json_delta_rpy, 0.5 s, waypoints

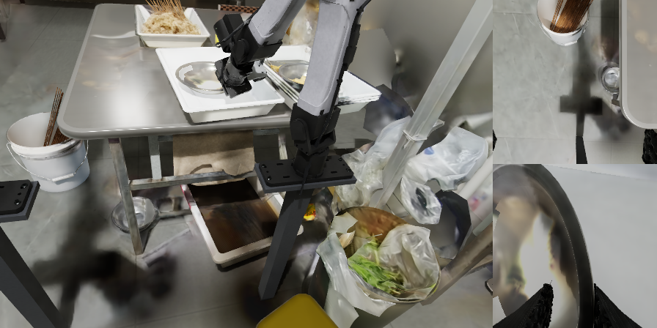R 356 -209 39, 70 -2 -72, -68 -35 -65, 28. L 279 357 313, 46 0 -89, 0 -100 0, 94. Camera -414 -17 427, 72 -27 -64, -25 -96 12

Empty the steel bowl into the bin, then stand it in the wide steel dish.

{"right": {"position": {"x": -31.6, "y": -37.3, "z": 82.8}, "rotation": {"roll": 1.3, "pitch": 2.2, "yaw": -0.8}, "grip": 0.30}, "left": {"position": {"x": -0.1, "y": 0.0, "z": 0.1}}}
